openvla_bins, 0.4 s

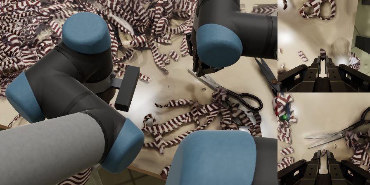R 154 -61 869, 0 53 85, 47 75 -46, 10. L -83 53 799, 1 53 85, -25 83 -51, 8. Camera 768, 0 -52 -85

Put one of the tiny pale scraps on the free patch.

143 112 139 128 150 161 0 128 128 128 128 128 128 11
